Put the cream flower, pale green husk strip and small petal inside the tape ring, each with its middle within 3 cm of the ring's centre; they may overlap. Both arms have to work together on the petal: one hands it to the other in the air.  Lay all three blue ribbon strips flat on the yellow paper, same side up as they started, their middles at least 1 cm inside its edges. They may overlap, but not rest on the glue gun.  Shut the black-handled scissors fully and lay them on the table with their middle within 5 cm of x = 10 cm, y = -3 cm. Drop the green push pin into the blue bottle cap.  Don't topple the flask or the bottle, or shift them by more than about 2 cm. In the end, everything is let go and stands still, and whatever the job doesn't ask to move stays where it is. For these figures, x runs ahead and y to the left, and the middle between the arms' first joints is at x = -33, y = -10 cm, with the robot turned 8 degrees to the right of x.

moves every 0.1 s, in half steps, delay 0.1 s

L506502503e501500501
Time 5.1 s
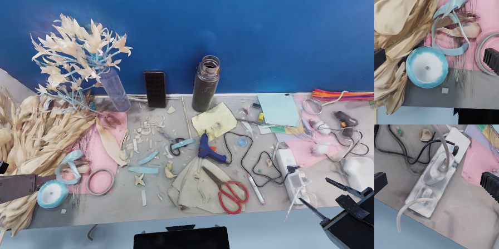C563 R600623260495582557578468554092e637609181 L397622266497596528600501509093e396606208

R504502499 L524504513500496494500e511498509
R504502499 L543512522496492490500e522498515
L564518530493490487500e531494520
L584522533492488486500e538494525
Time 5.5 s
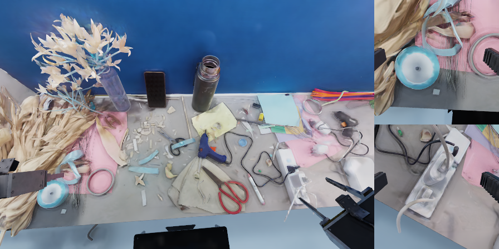C563 R600623260495582557578468554092e636609181 L403625268499597525599498513093e398606210

L602526535489484486500e546492528
L617528535486482486500e552488531
L628528533486482486500e557484531
L635528526486480488500e560482531
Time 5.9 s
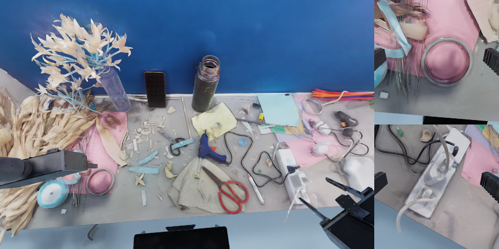C563 R600623260495582557578468554092e636609181 L424632274506599515596490526093e407604215

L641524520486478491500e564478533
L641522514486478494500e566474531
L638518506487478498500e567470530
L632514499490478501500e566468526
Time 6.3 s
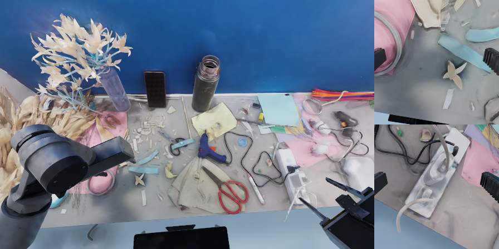C563 R600623260495582557578468554092e636609181 L453639276508600505589490544093e420600221

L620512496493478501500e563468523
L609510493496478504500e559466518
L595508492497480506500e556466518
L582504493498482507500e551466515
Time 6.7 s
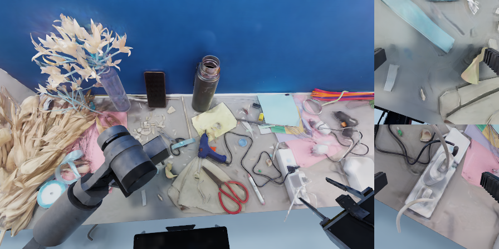C563 R600623260495582557578468554092e636609181 L476644274504600499581497559093e432594225

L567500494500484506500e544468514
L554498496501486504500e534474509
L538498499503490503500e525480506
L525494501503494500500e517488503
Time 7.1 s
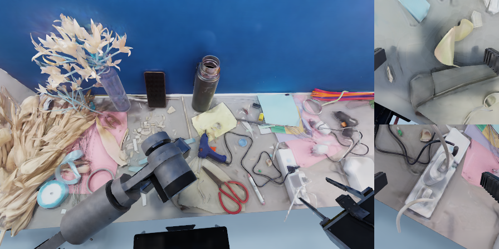C563 R600623260495582557578468554092e636609181 L488646272500600499573501568093e440589227

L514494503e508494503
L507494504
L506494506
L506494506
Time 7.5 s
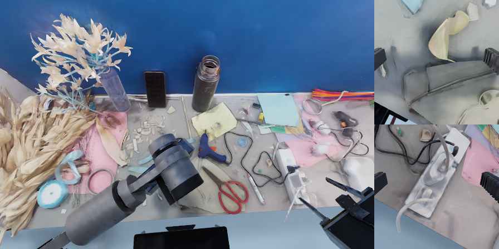C563 R600623260495582557578468554092e636609181 L489646272499600499572501569093e442588228

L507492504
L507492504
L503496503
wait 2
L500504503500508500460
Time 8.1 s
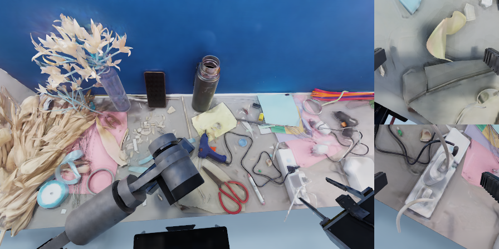C563 R600623260495582557578468554092e637609181 L490645272499600499572501569093e442587228

L498508504500516500460
L498504504500512500460
L497506503500510500466
L497508503500512500479
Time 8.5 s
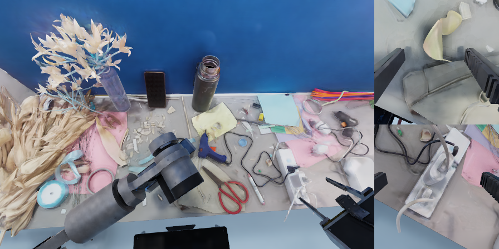C563 R600623260495582557578468554092e637609181 L490646273500600499577500563051e441587228

L497508503500512500491
L499508501500508500500
L499508501
L499506501
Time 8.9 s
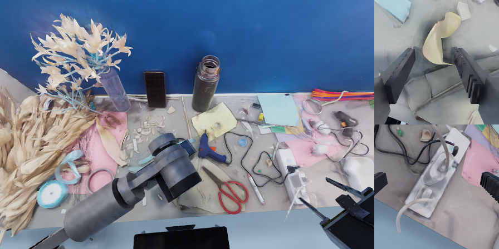C563 R600623260495582557578468554092e637609181 L490648274500600499582500558037e440587229

L499506501500502500500
L500506500
L500506500
L499504501500502500500
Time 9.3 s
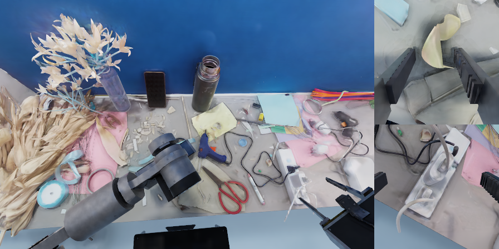C563 R600623260495582557578468554092e637609181 L489649274500600500582500557037e440587229

L500504500e507504493
L500506500e509506492
L500506500500502500500
L500504500
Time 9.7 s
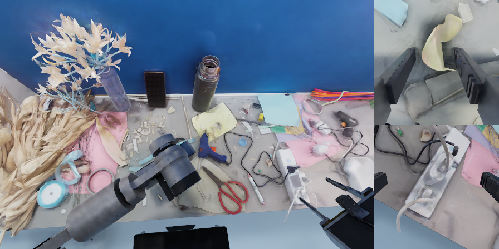C563 R600623260495582557578468554092e637609181 L489650274500600499583500556037e440588228

L500504500
L500504500500502500500
L500506500
L500506500
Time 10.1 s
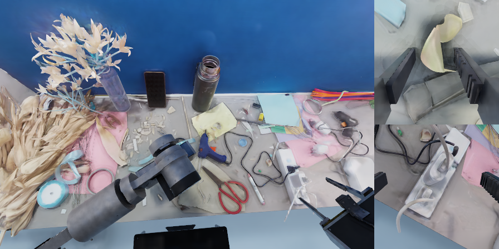C563 R600623260495582557578468554092e637609181 L489651274500600499583500555037e440588228

L499502499
hold
hold
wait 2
L500500500500502500463
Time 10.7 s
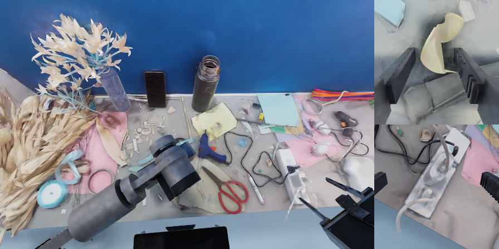C563 R600623260495582557578468554092e637609181 L489651274500600499584500555037e440588228

L500500500500502500463
L500500500500500500474
L500500500500500500482
L500500500500500500482
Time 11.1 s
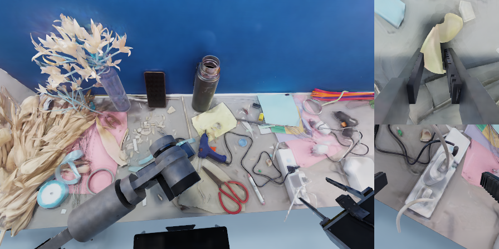C563 R600623260495582557578468554092e637609181 L489651274500600499584500554018e440588228

L500500500500500500482
L500488500
L500476500
L500474500
L501472501
L501484501
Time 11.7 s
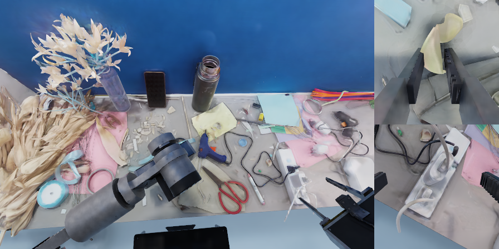C563 R600623260495582557578468554092e637609181 L489647274499600499584501554018e441587228

L500494500
hold
hold
hold
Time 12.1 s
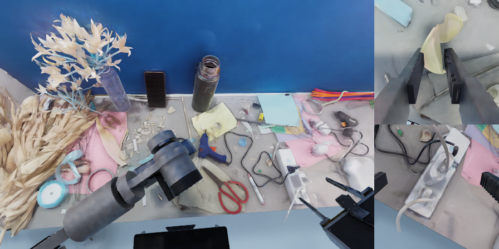C563 R600623260495582557578468554092e637609181 L489645274499600500584501554018e440587229

hold
L496502504500502500490e496500501
L483504508501510501490e481502507
L466506516503518500490e460506510
L447506523504526499490e442508514
L430506525504532499490e426508515
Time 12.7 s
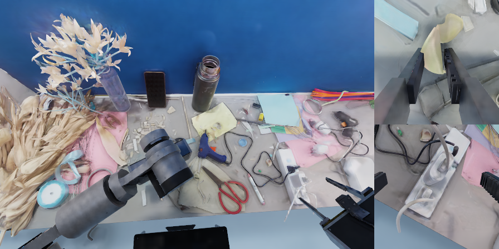C563 R600623260495582557578468554092e637609181 L484646276500600501589500545018e435587230

L419506525504538499490e413504516
L409504521504544502490e401498515
L403500515503548503490e395492512
L397498508503550503490e387484509
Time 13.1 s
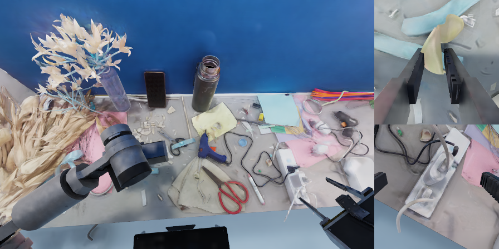C563 R600623260495582557578468554092e637609181 L467647281501600503599498515018e416588233

L394494499503552503490e383478502
L394490488501552504490e386472496
L399488478498550504490e393468492
L406486471496546504490e401464487
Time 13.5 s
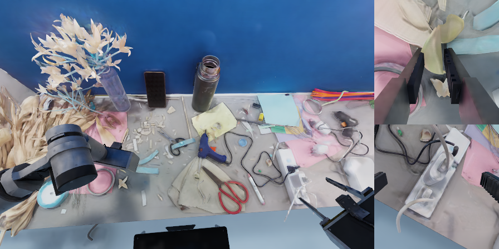C563 R600623260495582557578468554092e637609181 L445645279501600504597500476018e393583234

L414486468496542504490e413462484
L427486467496536501490e424464481
L443488469496530501490e438470482
L457492475496522501490e456476486
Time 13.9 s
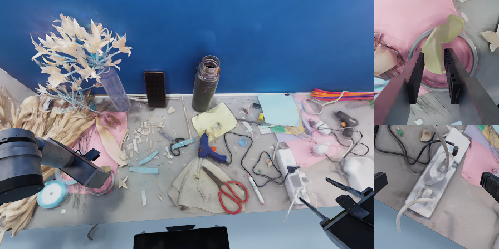C563 R600623260495582557578468554092e637609181 L429643272500600500585500448018e376576231

L475494485499512501490e475486491
L490498496e490496496
hold
hold
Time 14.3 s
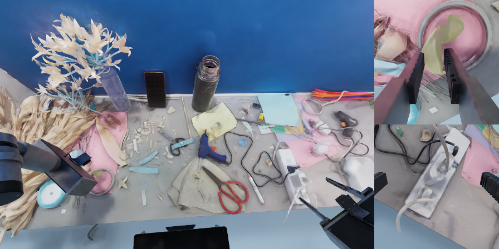C563 R600623260495582557578468554092e637609181 L425642270499600499581500441018e371573229

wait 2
L500506497
L502512496
L504512496e516538488
L503510497e520546483
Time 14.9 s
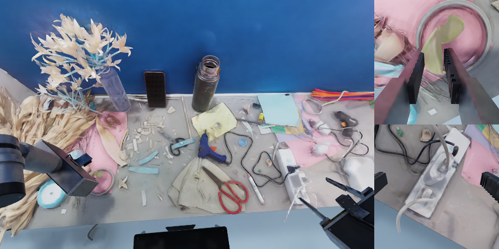C563 R600623260495582557578468554092e637609181 L425643270499600499581500441018e371574228

L503512494
L500512497
L501510499e516530488
L501508499e520536486
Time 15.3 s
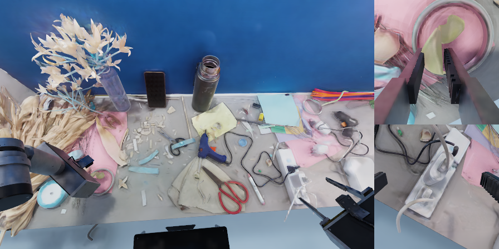C563 R600623260495582557578468554092e637609181 L425645269499600499581500441018e373580226

L502510496
L501508499
L500504500
L500504500e511518492
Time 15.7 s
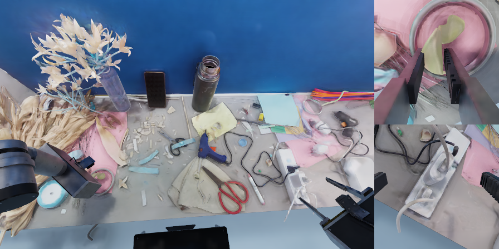C563 R600623260495582557578468554092e637609181 L425646269499600499581500441018e376584224

L500506500e516522490
L501506499
L500504500
L500504500
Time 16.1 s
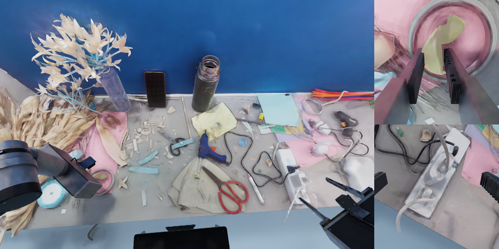C563 R600623260495582557578468554092e637609181 L426647269499600499581500441018e378587223

L500506500
L500506500
L501504499e510514493
L500504500e511516492
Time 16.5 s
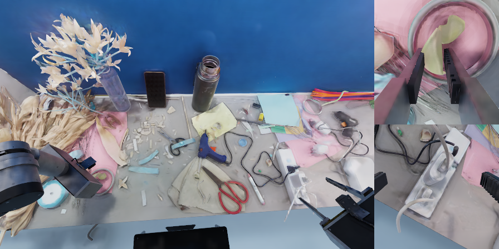C563 R600623260495582557578468554092e637609181 L425648269499600499581500441018e378587223

L501506499
L500506500
hold
hold
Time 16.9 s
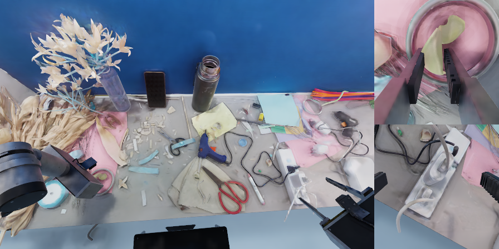C563 R600623260495582557578468554092e637609181 L425649269499600499581500441018e379589222

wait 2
L500500500500500500514
L500500500500500500510
L500500500500500500506
hold
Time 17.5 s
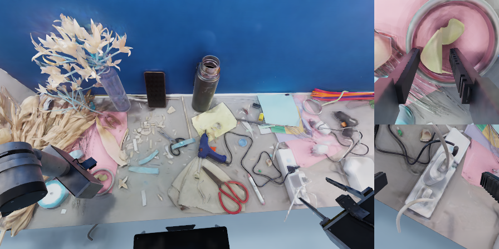C563 R600623260495582557578468554092e637609181 L425649269499600499581500441028e379589222

hold
hold
L500488500
L500476500
L500472500
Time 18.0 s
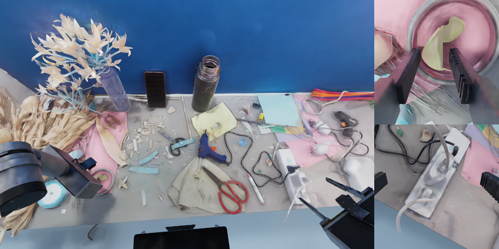C563 R600623260495582557578468554092e637609181 L425648268499600499581500441028e379589222

L500470500
L500482500
L500496500
hold
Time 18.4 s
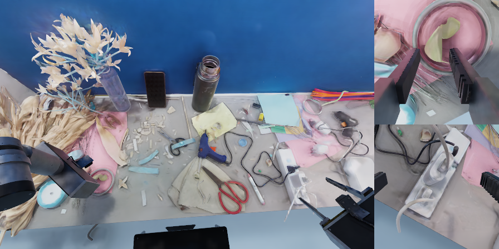C563 R600623260495582557578468554092e637609181 L425644269499600499581501441028e379588224

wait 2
L510500499500508497500e504502502
L535504497502526496500e515506505
L565508493503548494500e530510508
L584510489504562493500e537514509
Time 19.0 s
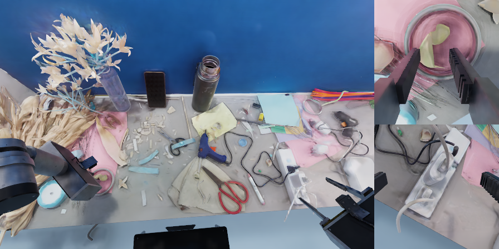C563 R600623260495582557578468554092e637609181 L430644268501600500571499430028e381588224

L584508486506564492500e537514506
L575504486506556492500e532512505
L548502490504534496500e521506505
L520502495501512499500e510502502
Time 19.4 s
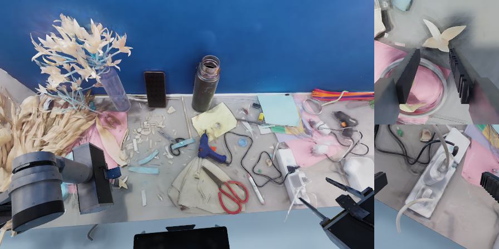C563 R600623260495582557578468554092e637609181 L446646266507600502536499407028e388591226

hold
hold
hold
hold
L501506501500506500514
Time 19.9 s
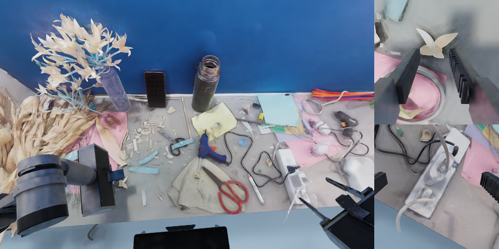C563 R600623260495582557578468554092e637609181 L448646265507600502533499406028e389591226

L503510503500510500514
L501508501500506500507
L501508501500504500500e519522485
L503510500500506500500e523526484
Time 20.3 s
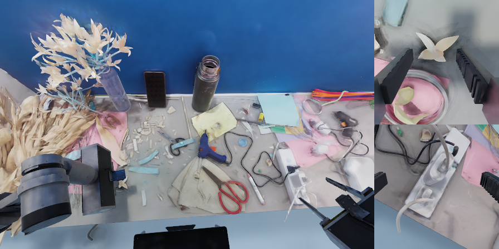C563 R600623260495582557578468554092e637609181 L448647266508600502528500404041e389591226

L504512499500506500500
L501508501
L501506501500502500500
L501506499e514514489
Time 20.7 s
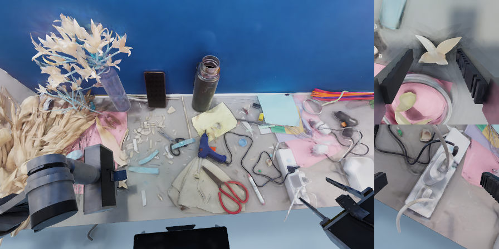C563 R600623260495582557578468554092e637609181 L449649266508600502525500403041e392594224

L501506499e516518488
L501506499
L500506500
L500506500
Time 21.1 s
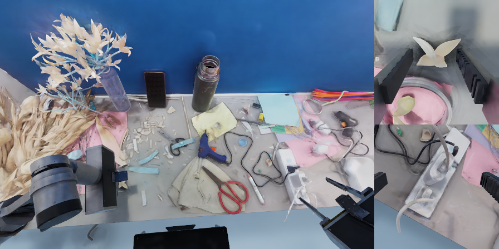C563 R600623260495582557578468554092e637609181 L449650266508600502524500403041e394597222

L500506500500502500500
L500504500e510512490
L500504500e513512490
L501506499
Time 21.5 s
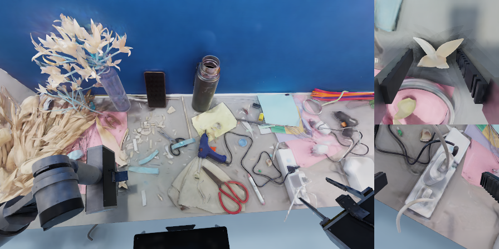C563 R600623260495582557578468554092e637609181 L449651266508600502523500403041e395598221

L500506500
L500506500
L500504500
L500504500
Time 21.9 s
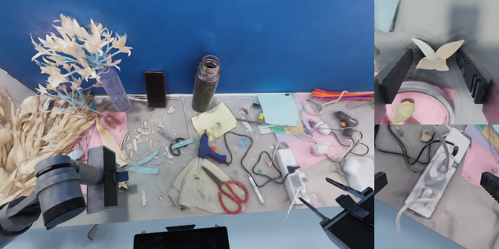C563 R600623260495582557578468554092e637609181 L449652266508600502523500403041e395598220

L500504500
Le507508493
Le507508493
hold
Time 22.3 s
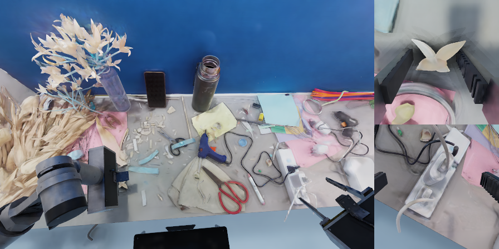C563 R600623260495582557578468554092e637609181 L449653266508600502523500403041e396599220

hold
hold
L500500500500502500460
L500500500500502500460
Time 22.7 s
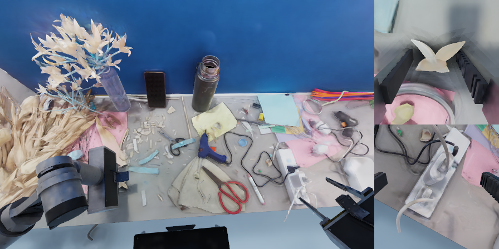C563 R600623260495582557578468554092e637609181 L449653266508600502523500403036e396599220

L500500500500500500469
L500502500500500500477
L500500500500500500477
L500500500500500500477
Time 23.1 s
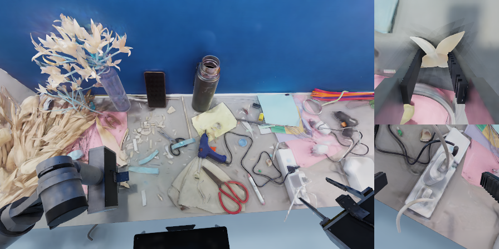C563 R600623260495582557578468554092e637609181 L449653266508600502523500403024e396599220

L500488500
L500476500
L500472500
L500472500
L500484500
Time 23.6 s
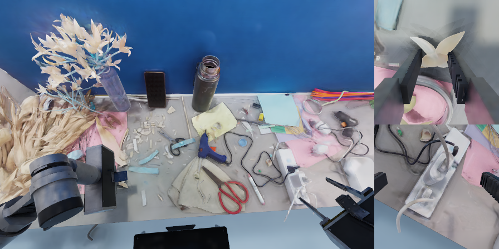C563 R600623260495582557578468554092e637609181 L449649266507600501523500403024e397598221

L500496500
hold
hold
L501498504500496500490e504502499
L504494513504484499490e513508496
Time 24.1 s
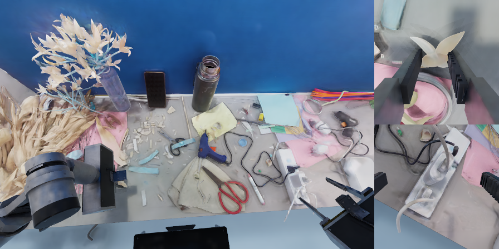C563 R600623260495582557578468554092e637609181 L449647266508600501523500403024e398598221

L505488523509468497490e526514489
L502484531509454497490e539520485
L498480535509440495490e550522483
L492480532507428493490e558524477
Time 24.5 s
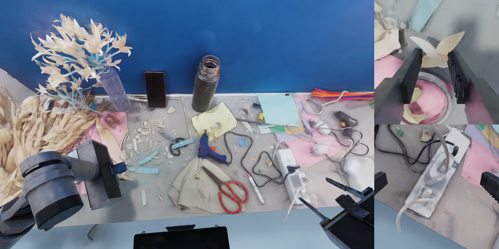C563 R600623260495582557578468554092e637609181 L449644271508599509550504413024e404601219

L485482525506418492490e566524473
L476486515503412492490e570522469
L466494499500408492490e573520466
L462500484496406493490e572516465
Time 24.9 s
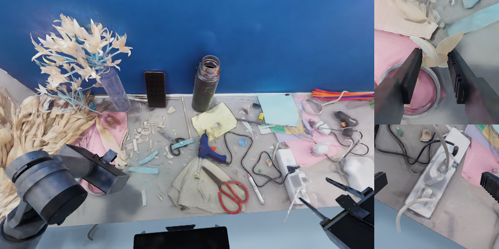C563 R600623260495582557578468554092e637609181 L445641276504598517592503460024e417606214

L461506471493408493490e567510466
L463510461490416496490e562506469
L467512454489426497490e556502472
L474512453490438498490e546500476
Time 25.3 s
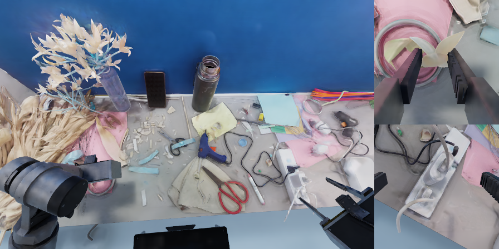C563 R600623260495582557578468554092e637609181 L437642270497599513597499525024e430608207

L481510460492454500490e533500480
L491506476494472500490e520498489
L497502491499490499490e507500496
hold
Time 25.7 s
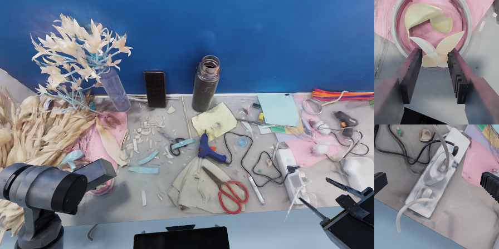C563 R600623260495582557578468554092e637609181 L433643263495600507586501552024e437608203

hold
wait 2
L497506500
L497512500
L497512500
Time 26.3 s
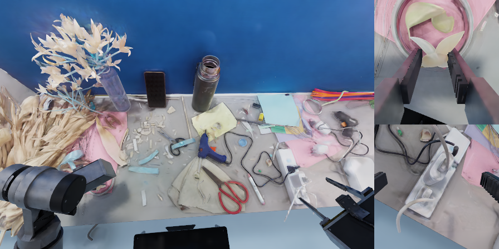C563 R600623260495582557578468554092e637609181 L433644263495600507585500552024e437608203

L497510500
L499510501
L499510501
L499508501
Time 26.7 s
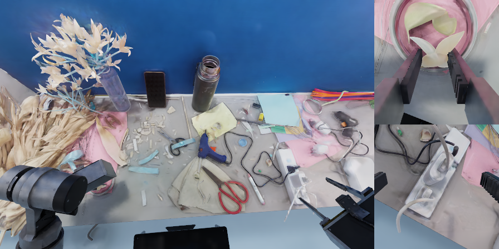C563 R600623260495582557578468554092e637609181 L433646263495600507585500552024e436609202

L500508500
L500506500
L500506500
L499504499
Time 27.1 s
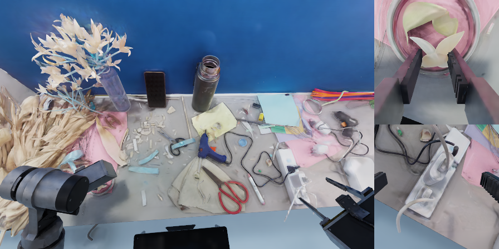C563 R600623260495582557578468554092e637609181 L432648263495600507585500552024e436609201

L499504499
L500504500
L500506500
L500506500
